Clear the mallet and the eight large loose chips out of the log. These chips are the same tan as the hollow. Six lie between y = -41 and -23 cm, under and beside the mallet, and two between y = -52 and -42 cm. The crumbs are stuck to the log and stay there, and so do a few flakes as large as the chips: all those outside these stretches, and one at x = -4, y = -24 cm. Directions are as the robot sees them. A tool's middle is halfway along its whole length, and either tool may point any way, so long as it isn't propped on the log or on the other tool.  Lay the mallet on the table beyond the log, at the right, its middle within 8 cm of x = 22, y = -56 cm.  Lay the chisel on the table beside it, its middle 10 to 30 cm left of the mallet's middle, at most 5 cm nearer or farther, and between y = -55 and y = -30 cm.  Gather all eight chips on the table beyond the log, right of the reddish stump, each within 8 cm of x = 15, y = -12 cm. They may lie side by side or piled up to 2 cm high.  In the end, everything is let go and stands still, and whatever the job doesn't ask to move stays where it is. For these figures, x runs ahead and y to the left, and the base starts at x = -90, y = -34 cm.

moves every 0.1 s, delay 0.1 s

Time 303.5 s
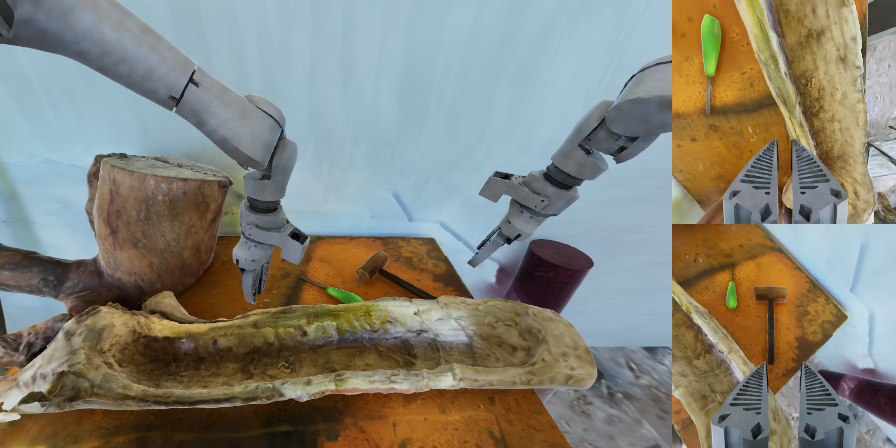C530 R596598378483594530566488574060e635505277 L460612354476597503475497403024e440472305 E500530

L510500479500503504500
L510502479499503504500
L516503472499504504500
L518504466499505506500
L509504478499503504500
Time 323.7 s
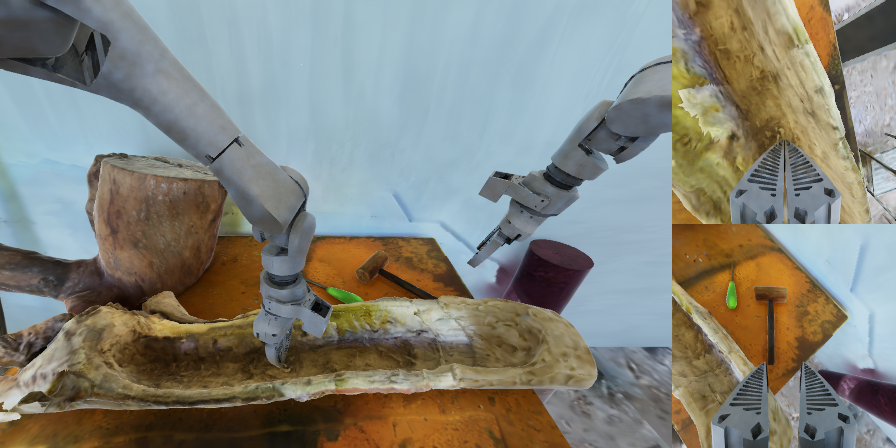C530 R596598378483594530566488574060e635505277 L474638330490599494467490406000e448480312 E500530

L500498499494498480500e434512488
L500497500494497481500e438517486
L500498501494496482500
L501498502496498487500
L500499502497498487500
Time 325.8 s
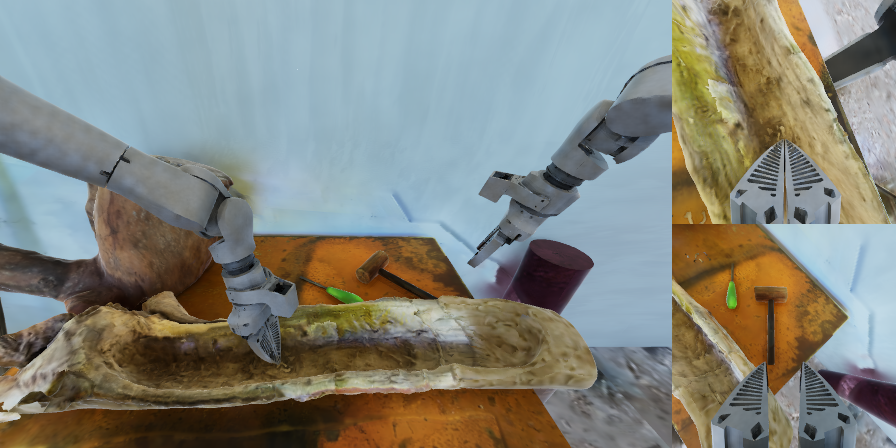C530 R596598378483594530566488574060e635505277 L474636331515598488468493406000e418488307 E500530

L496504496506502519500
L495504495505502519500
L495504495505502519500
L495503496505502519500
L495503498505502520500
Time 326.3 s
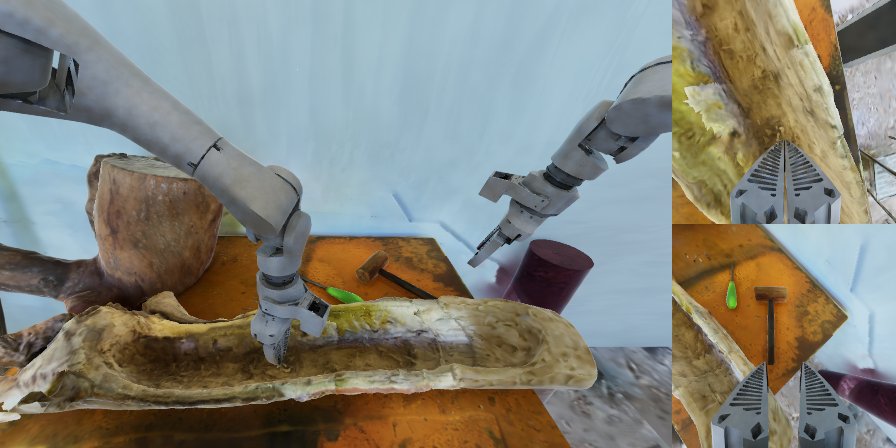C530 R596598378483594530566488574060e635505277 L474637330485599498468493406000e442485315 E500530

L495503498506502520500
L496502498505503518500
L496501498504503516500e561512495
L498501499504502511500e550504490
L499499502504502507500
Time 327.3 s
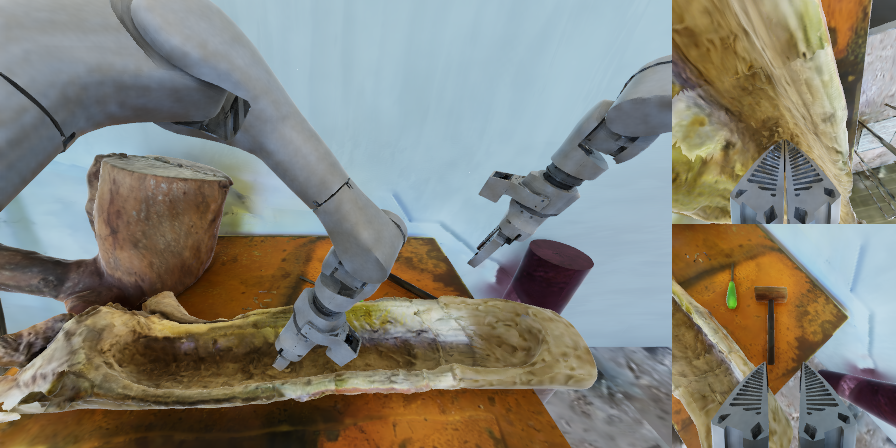C530 R596598378483594530566488574060e635505277 L474638330454588508467491406000e478492316 E500530

L498499500
L498499500
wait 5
L500502501
L499504501501500500500
L500505501
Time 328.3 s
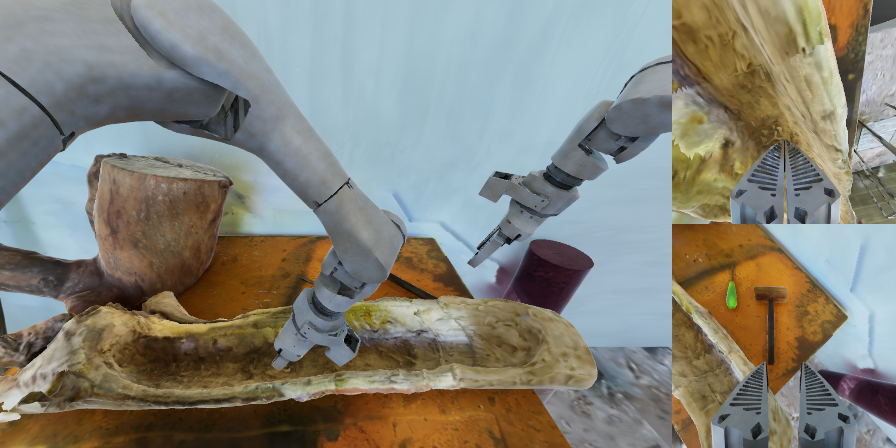C530 R596598378483594530566488574060e635505277 L473638330453588509467492406000e478491316 E500530

L500505499e515494491
L500504499e517492488
L506502504
L504502503
L504502501
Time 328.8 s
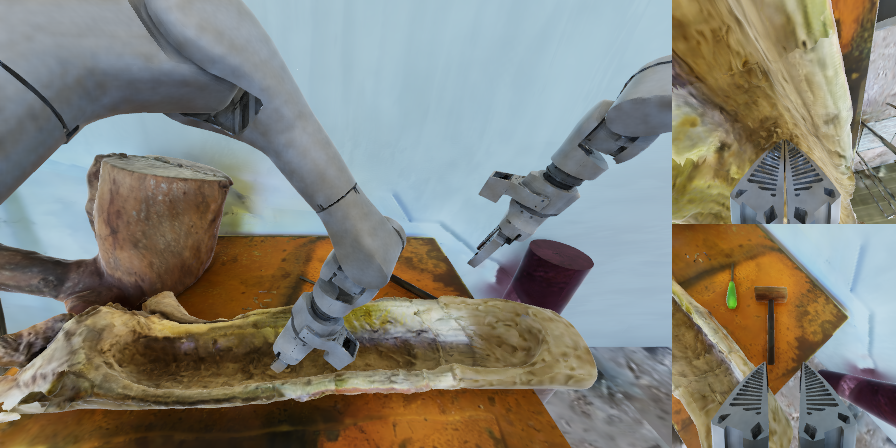C530 R596598378483594530566488574060e635505277 L473639330453588509467492406000e483491313 E500530

L504502500
L504503500e506499496
L504502499498500500500e507499496
L505501501
L506501502498500500500
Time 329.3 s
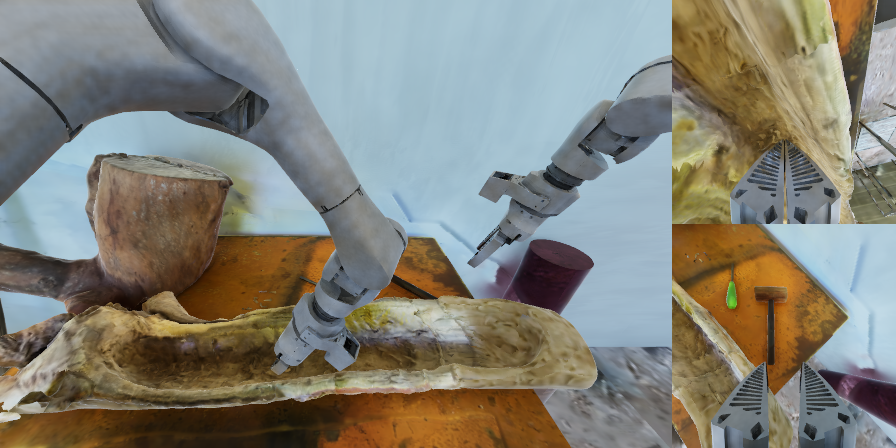C530 R596598378483594530566488574060e635505277 L473640329452588507468490406000e485491312 E500530

L506501501
L507501501498500500500
L507501500
L508502500
L508502499499501499500
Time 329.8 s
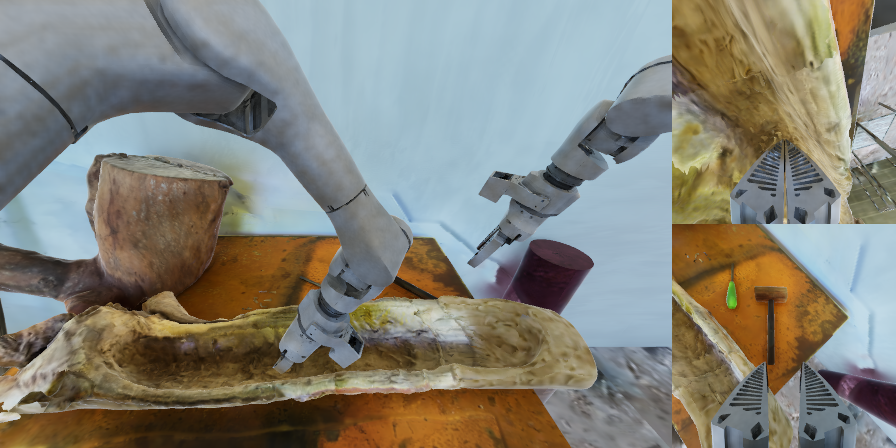C530 R596598378483594530566488574060e635505277 L475639329451587505468488406000e486491312 E500530

L506501499
L506502500
L506502501
L505502501
L504501500
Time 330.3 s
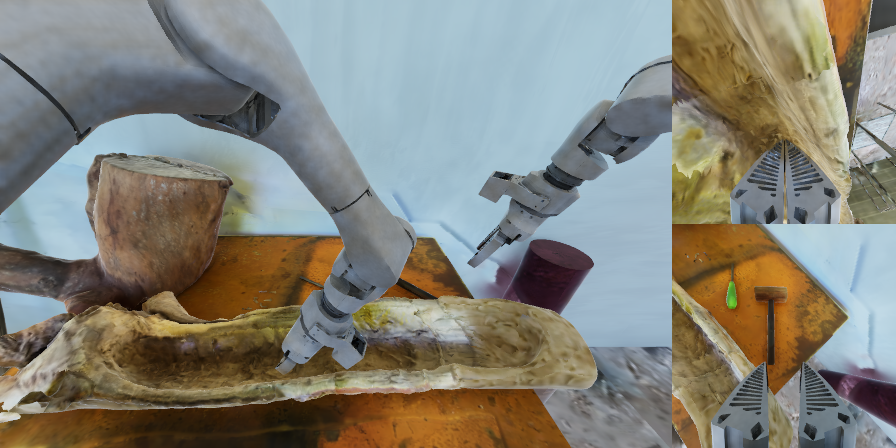C530 R596598378483594530566488574060e635505277 L476640329452587505468487406000e487491311 E500530

L504501500
L503501500
L502501501
L502501500
hold
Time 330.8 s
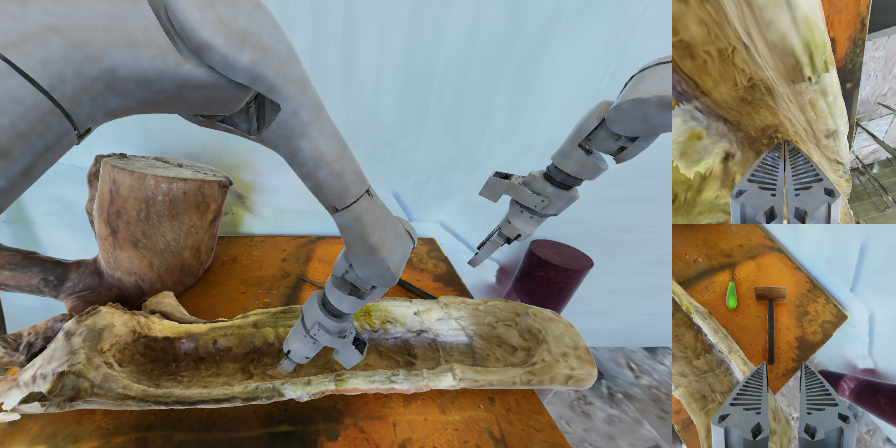C530 R596598378483594530566488574060e635505277 L476640329452588505468487406000e487491311 E500530

hold
L500497501
L499494501501500500500
L498494503
L494494503502500500500
L492495503
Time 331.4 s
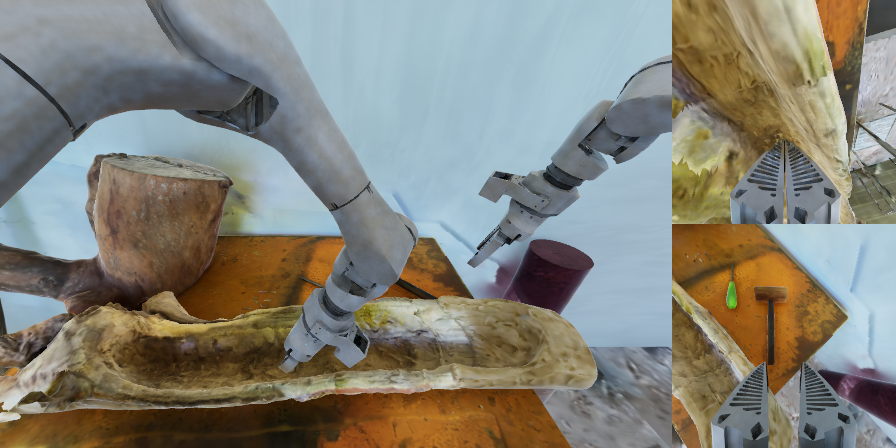C530 R596598378483594530566488574060e635505277 L477639329453588506467488406000e486490311 E500530

L493495502
L495497501
L495498501
L495498500
L496498500
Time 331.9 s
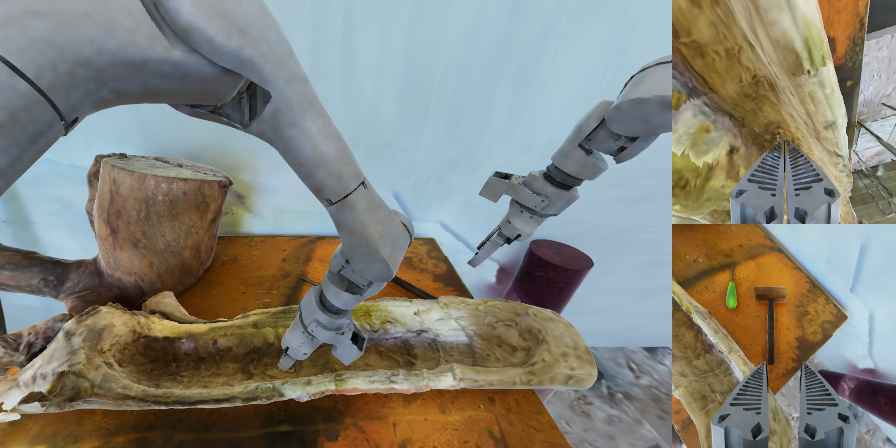C530 R596598378483594530566488574060e635505277 L476638330453588506467489406000e485489311 E500530

L496498501
L497498501
L497499500
hold
hold
hold
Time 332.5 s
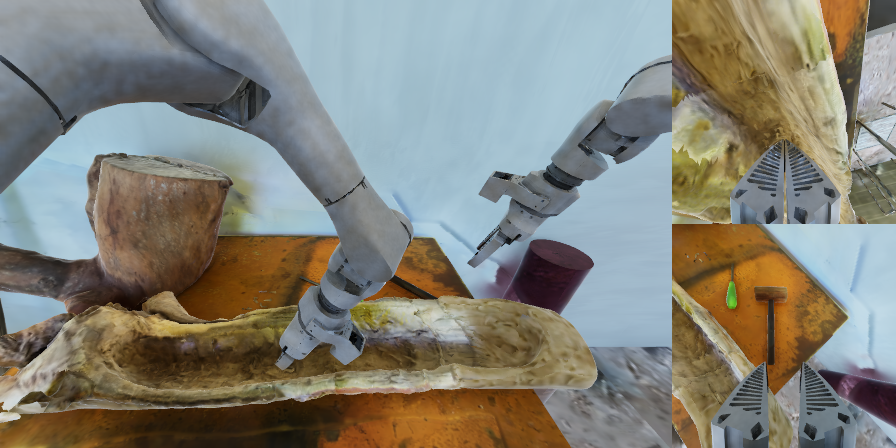C530 R596598378483594530566488574060e635505277 L475637330453588507467489406000e485489311 E500530

hold
L500499500501498500514
L501498500501496500506
L504493501501493499505
L506490500501490499500
L506494500501490500514
L506500501501492500511
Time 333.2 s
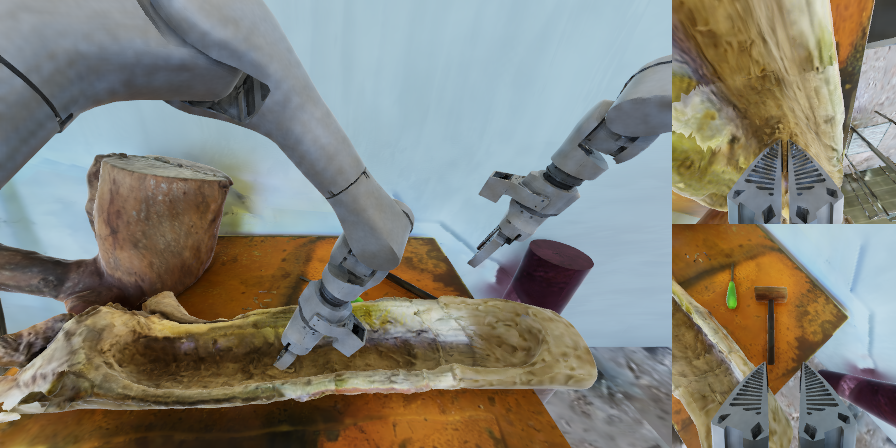C530 R596598378483594530566488574060e635505277 L476635330452588503477491403011e484488311 E500530

L505504499501493499506
L504504499501496499500
L503504500500497500505e508502497
L503505499500497500505e510503496
L506505500
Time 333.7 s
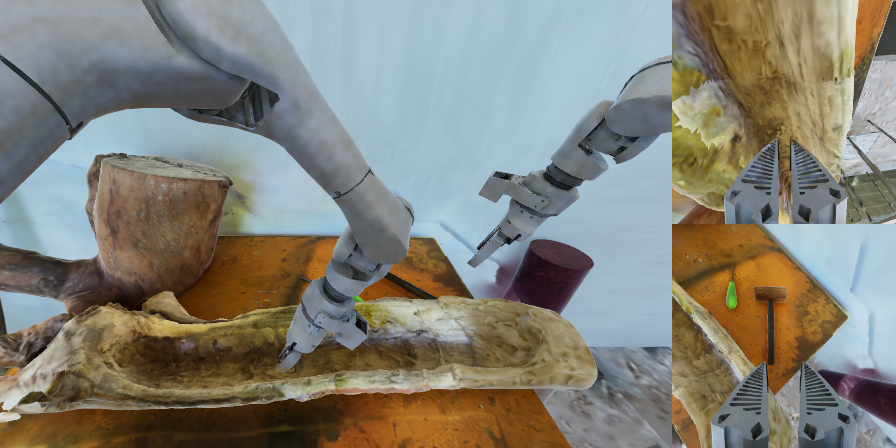C530 R596598378483594530566488574060e635505277 L477636329452588499486492401021e486490311 E500530

L504503501
L503502500
L503502500
L503502499
L503502499
L502502499
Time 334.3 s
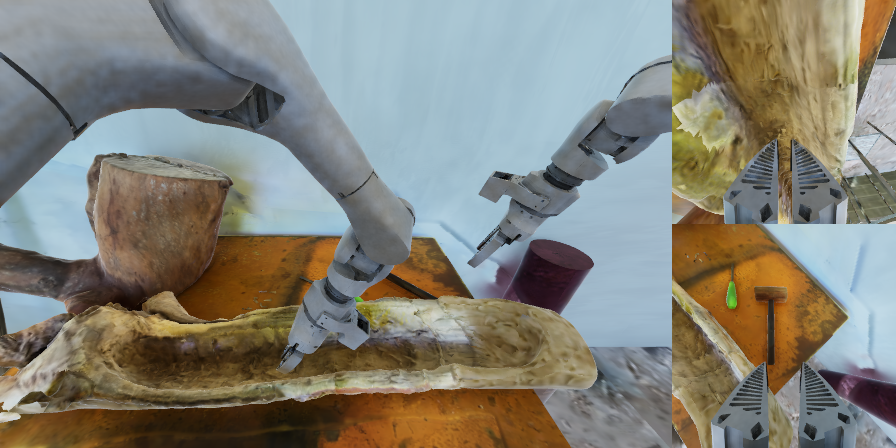C530 R596598378483594530566488574060e635505277 L478636330452588500487492401022e487490311 E500530

hold
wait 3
L501501500500499500495
L502502501500499500495
L501503501500500500495
L500504500
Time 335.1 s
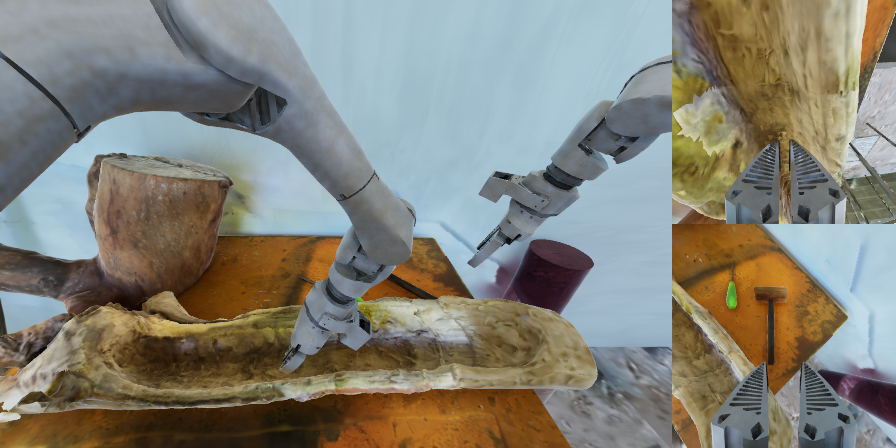C530 R596598378483594530566488574060e635505277 L479637330453588499488492401017e487491311 E500530

L499503500
L500503501
L500502501
L500502500
hold
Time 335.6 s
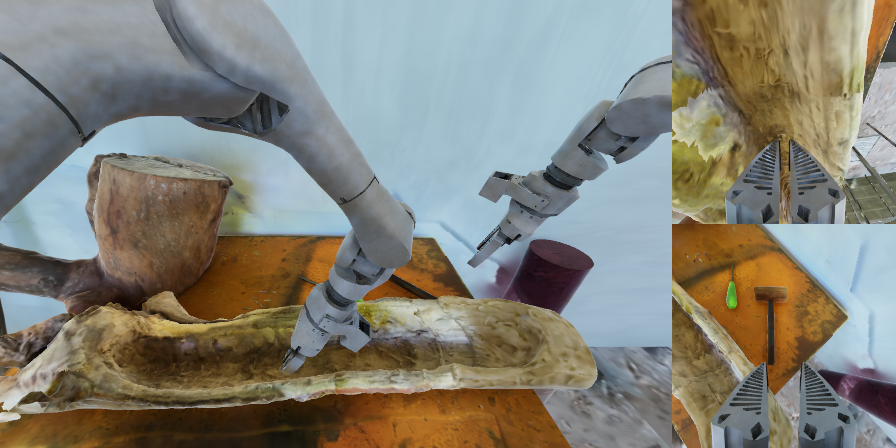C530 R596598378483594530566488574060e635505277 L479638330453588499488492401015e488492311 E500530

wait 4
L500502500
L500502500
hold
L500501501
L500502501
hold
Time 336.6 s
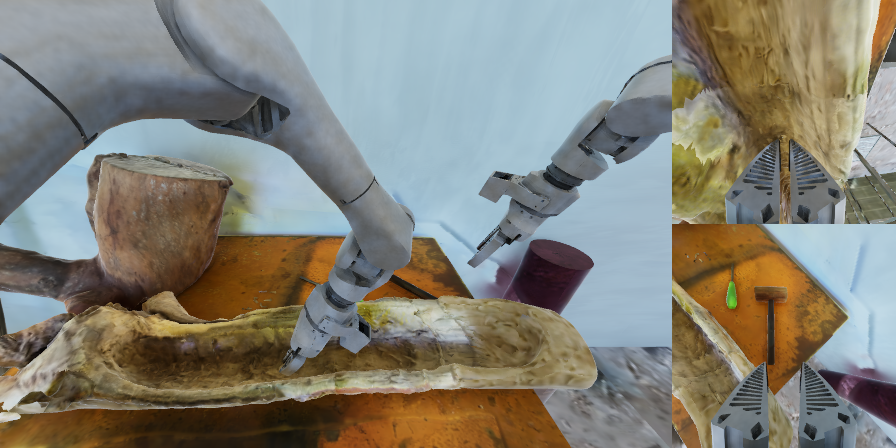C530 R596598378483594530566488574060e635505277 L479639330453588499488492401015e488493311 E500530

hold
L500501500
L500502500
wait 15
L500502500500500500495
L500502500500500500495
L500502499499500500495
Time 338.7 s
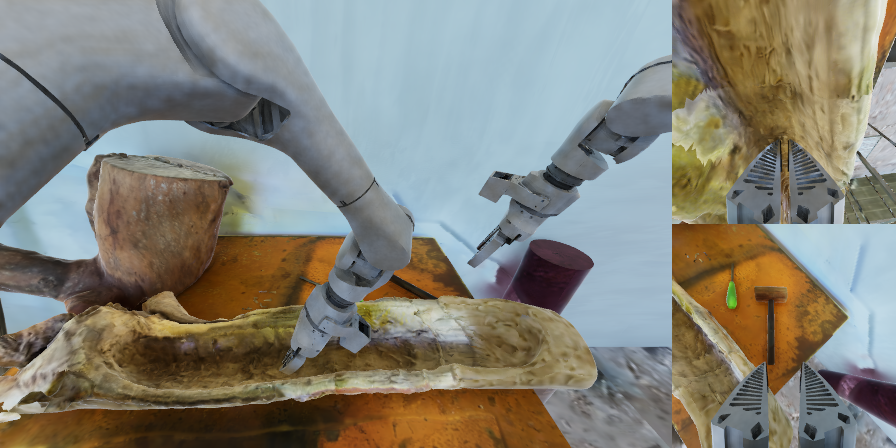C530 R596598378483594530566488574060e635505277 L479640330453588499488493401012e488493312 E500530

L500500499499500500495
L501500500500500500495
L501500502500501500496
L501500502
L501500502
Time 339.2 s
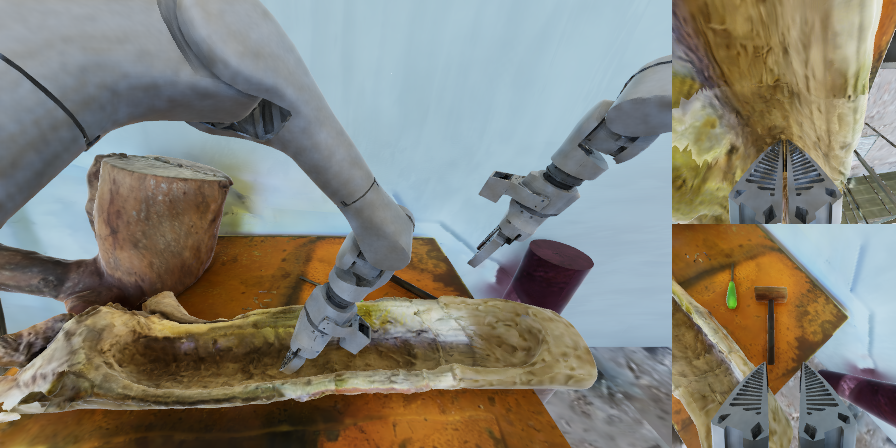C530 R596598378483594530566488574060e635505277 L478639329452588498488492401002e488493312 E500530

L501500502
L501500503
L501500503
L501500502501500500509
L502500503
L501500502
hold
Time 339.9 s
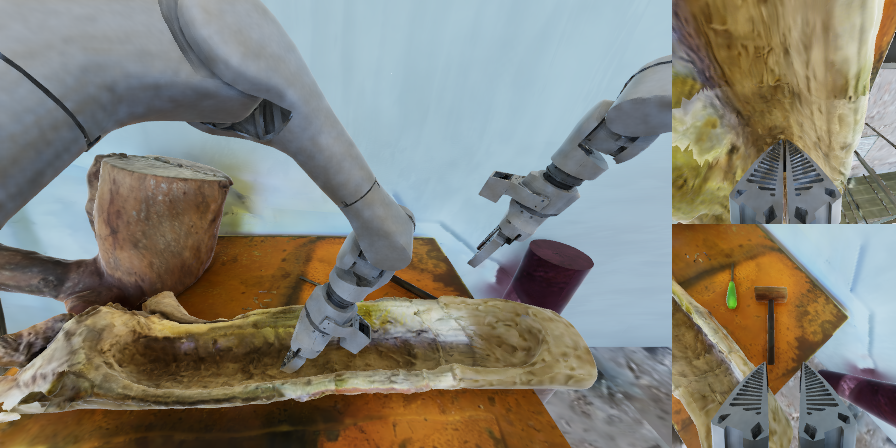C530 R596598378483594530566488574060e635505277 L478639329452588499489492401000e488493311 E500530

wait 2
L500499501
hold
L500499500
L500499499
L500499498
L500499497
L500499496
L500498496
L500498496
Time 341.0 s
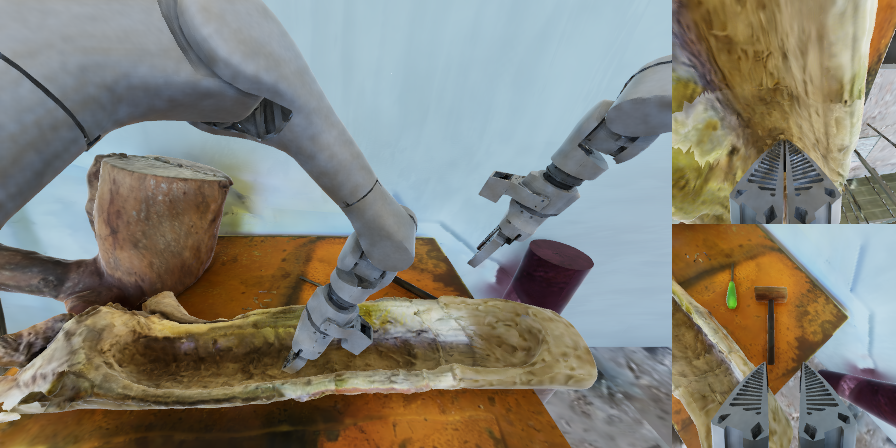C530 R596598378483594530566488574060e635505277 L479639329453588499488493401000e488493311 E500530

L499499496
L498499497
L498499498
L499499499
hold
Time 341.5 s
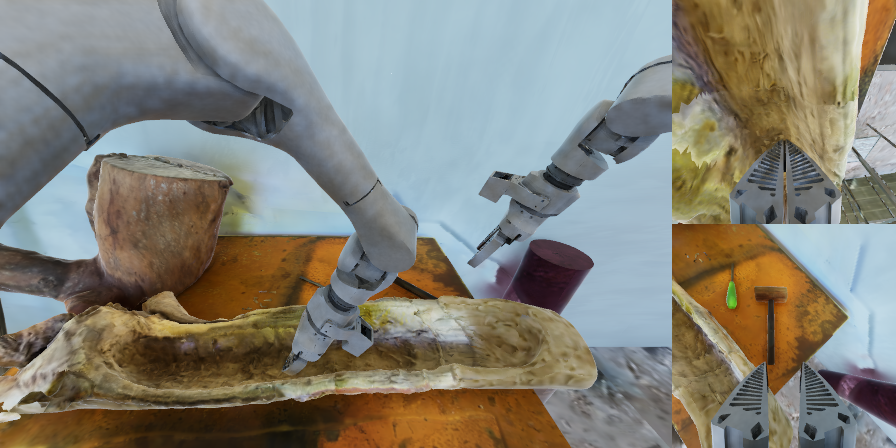C530 R596598378483594530566488574060e635505277 L479639328453588499488493401000e488493311 E500530

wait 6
L500498500
L500495500
L500494501499501500519
L499494502497501500519
L500495506498501500512
L501497506
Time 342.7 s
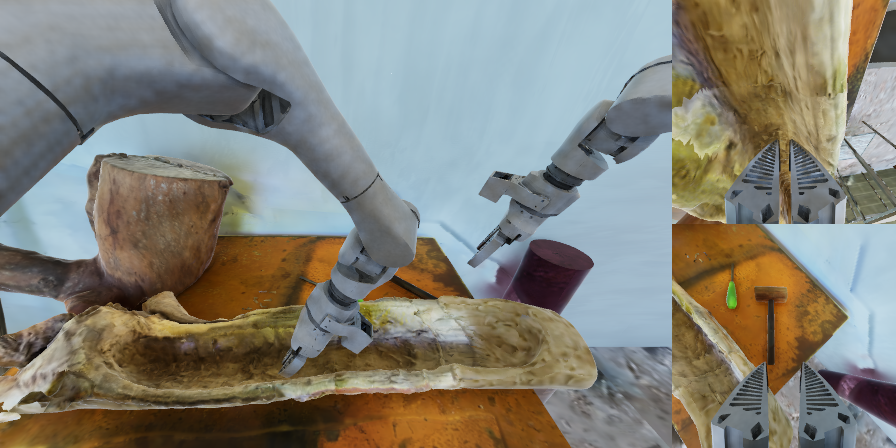C530 R596598378483594530566488574060e635505277 L479636327452588497488490401018e488491311 E500530

L502500506
L502502504
L501502503
L501502503
L501502503
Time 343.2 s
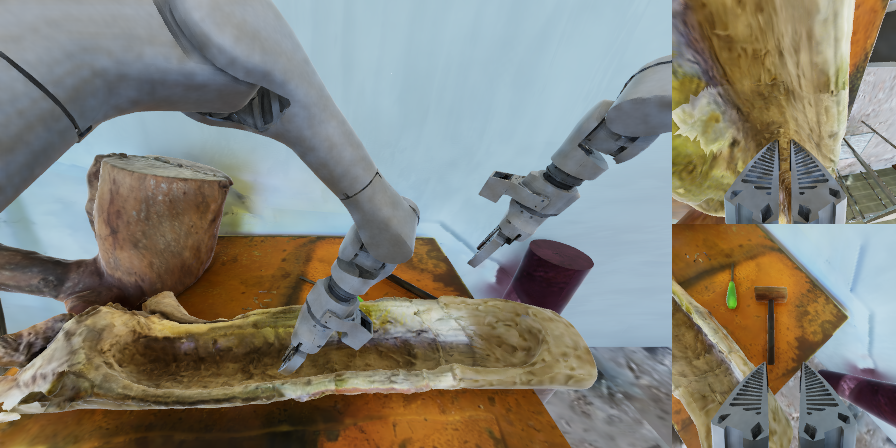C530 R596598378483594530566488574060e635505277 L479636328452588496488490401019e488491310 E500530

L501502502
hold
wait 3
L499500501500502500495
L498500501500504500495
L495500500500507500495
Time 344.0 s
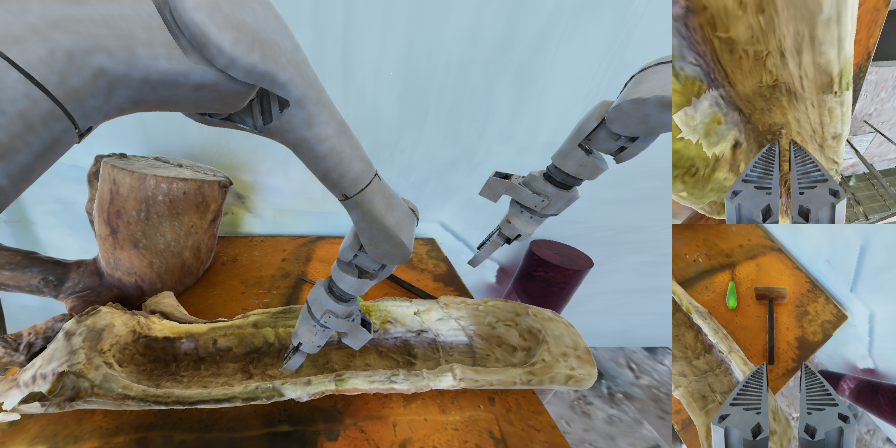C530 R596598378483594530566488574060e635505277 L479636329452588498486490401016e488491311 E500530

L494500502501509500500
L495500501500508500500
L497500501500506500500
L497499500500505500500
L498500501500503500500
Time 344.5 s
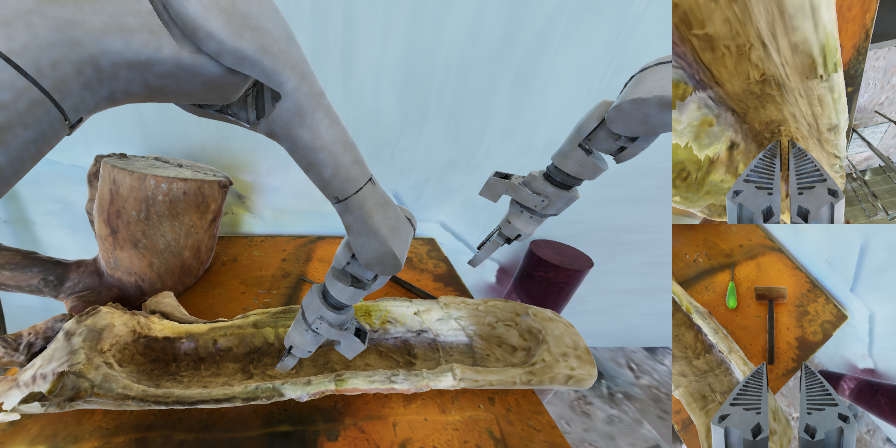C530 R596598378483594530566488574060e635505277 L476637329452588504474490404012e487489310 E500530

L500502501
L501503501
L501503500
L501502500e496503504
L500501500e496503504
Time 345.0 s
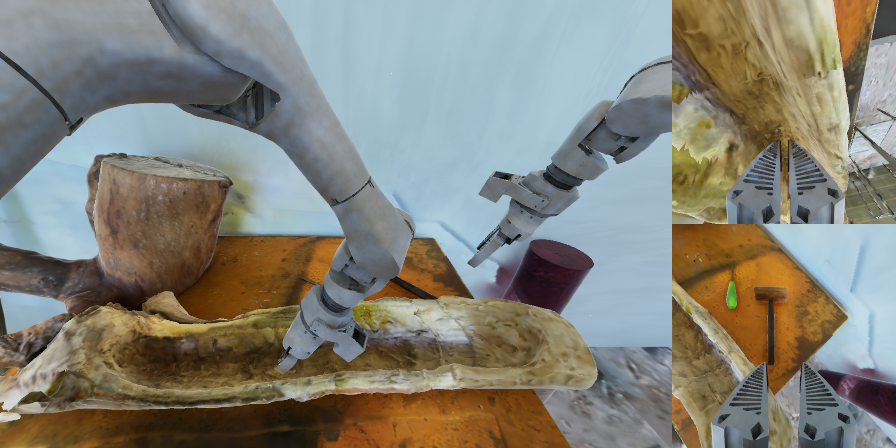C530 R596598378483594530566488574060e635505277 L476638329452588504473490404012e487489310 E500530

hold
hold
hold
hold
hold
hold
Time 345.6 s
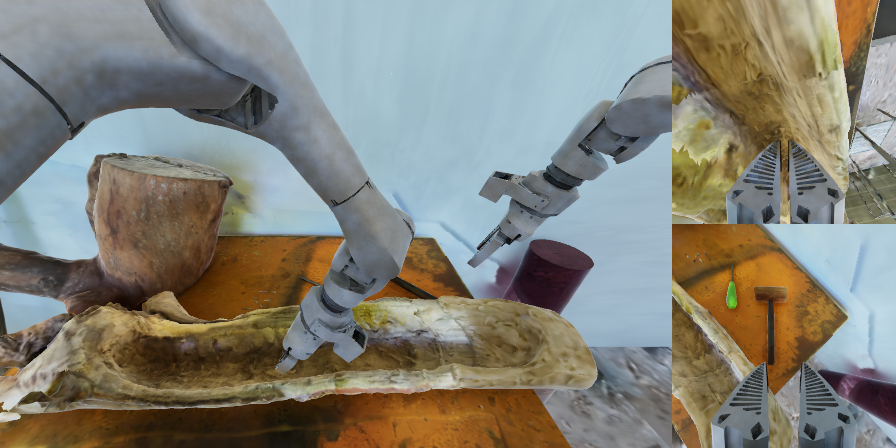C530 R596598378483594530566488574060e635505277 L476638330452588504473490404012e486490311 E500530

L500503500
L500505500
L499504500
L499502501
L500502501
hold
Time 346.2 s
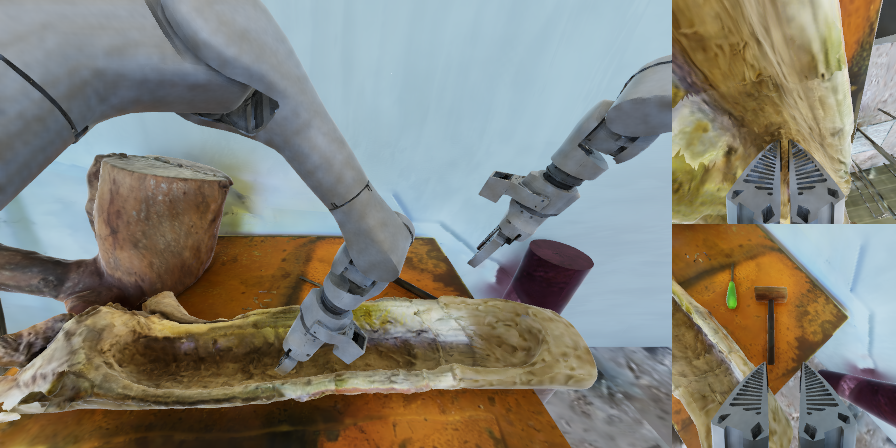C530 R596598378483594530566488574060e635505277 L476639330452588505473490404012e486491312 E500530

L500502500
hold
hold
L500502500
hold
hold
hold
hold
hold
hold
hold
L500501500
hold
L500501500
L500502500
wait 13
L500502500500500500495
L500502499500500500495
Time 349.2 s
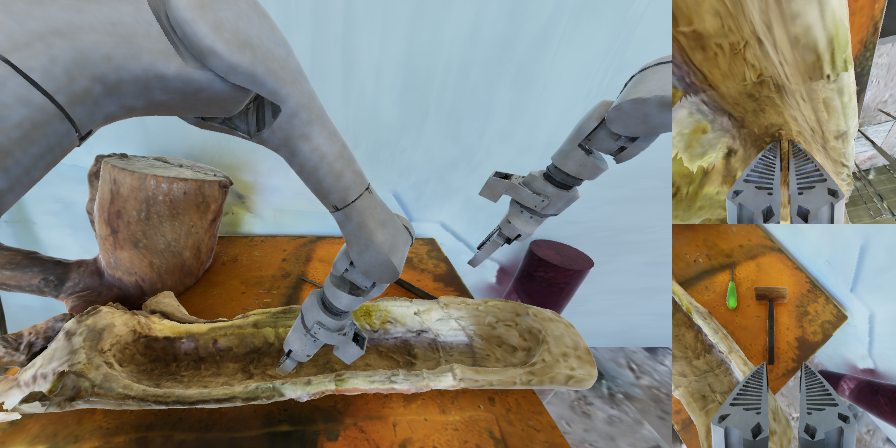C530 R596598378483594530566488574060e635505277 L476640330452588505473490404011e486492312 E500530

L501500499500500500495
L501499498500500500495
L501499498499500499495
L501499498499500500495
L501499498499500500509
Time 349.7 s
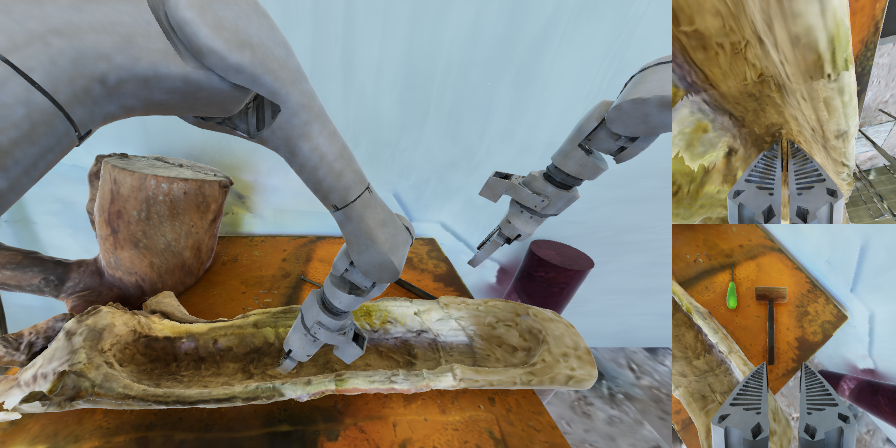C530 R596598378483594530566488574060e635505277 L476640330452588505473491404008e486492312 E500530

hold
hold
hold
hold
hold
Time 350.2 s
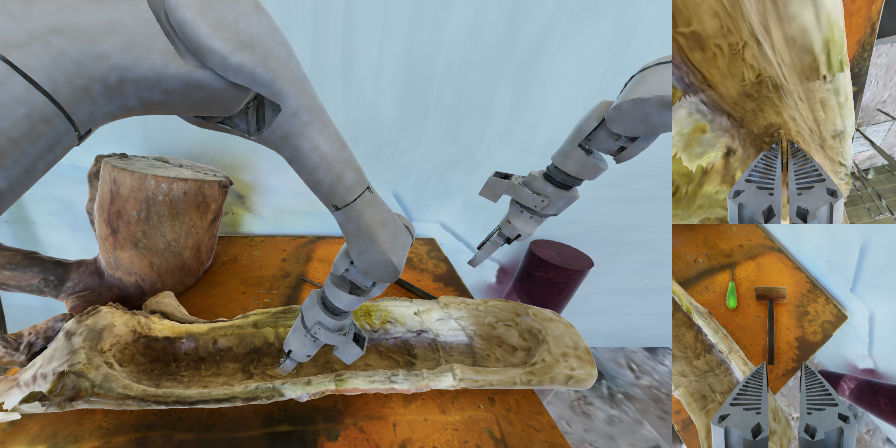C530 R596598378483594530566488574060e635505277 L476639329452588504473490404008e486491312 E500530

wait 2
L500499500
L500497500
L500496500
L499496501
L499495501
L500494500
L500495500
